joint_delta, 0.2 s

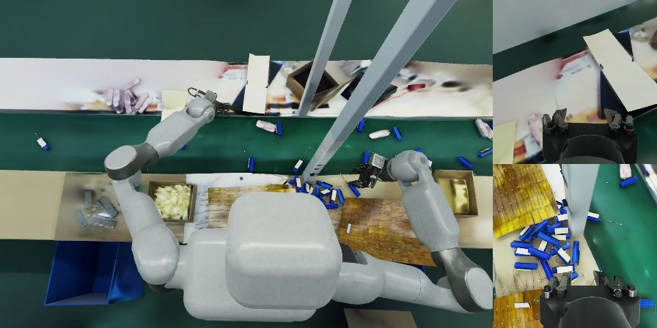R joints 77 -16 -115 110 9 -28 -76, 338 -387 165, 11 29 -95, 95 -31 1, 42. L joints -6 -58 59 -66 -80 33 -17, 716 145 95, 63 -17 -76, -39 -91 -12, 73. Camera 16 6 1336, 30 1 -95, 2 -100 -1

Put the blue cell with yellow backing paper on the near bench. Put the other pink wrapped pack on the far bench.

R514620432482564554540501 L464489555494529498559501
